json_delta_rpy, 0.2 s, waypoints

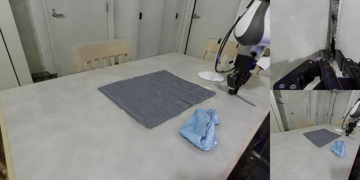R 361 -224 14, 0 0 -100, 25 97 0, 21. Camera 207 511 325, 65 -59 -48, -65 -76 5

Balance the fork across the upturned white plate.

{"arm": {"position": {"x": -2.0, "y": 0.9, "z": 1.3}, "rotation": {"roll": 0.1, "pitch": 0.0, "yaw": 0.0}}}
